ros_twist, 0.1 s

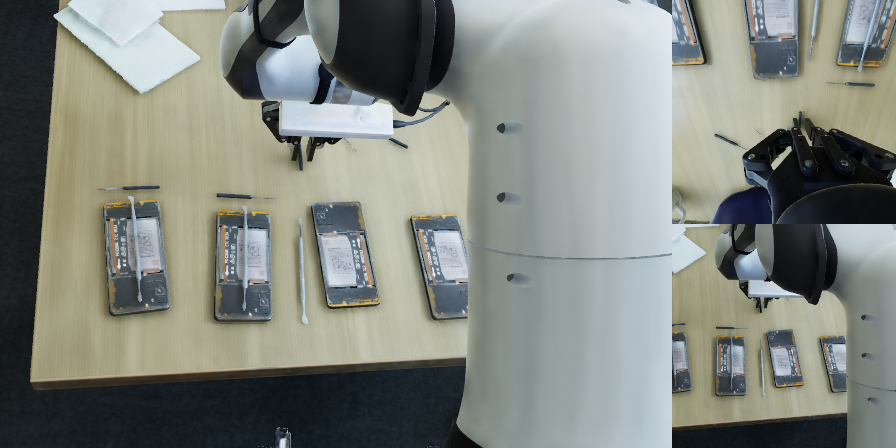R 629 39 22, 0 0 -100, -1 100 0, 18. Camera -32 211 850, 53 -21 -82, -9 -98 19

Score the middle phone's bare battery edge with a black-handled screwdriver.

twist: {linear: {x: 0.001, y: -0.001, z: -0.006}, angular: {x: 0.00, y: 0.00, z: 0.00}}
gripper: {position: 0.018}
